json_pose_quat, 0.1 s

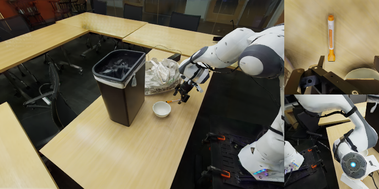R 446 -335 51, 38 22 -90, -48 88 1, 84. Camera 484 431 822, 21 -68 -70, -96 -28 -2
{"arm": {"position": [0.446, -0.335, 0.051], "rotation": [0.219, -0.240, 0.944, 0.063], "gripper": 0.084}}

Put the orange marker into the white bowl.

{"arm": {"position": [0.457, -0.353, 0.034], "rotation": [0.234, -0.246, 0.939, 0.063]}}
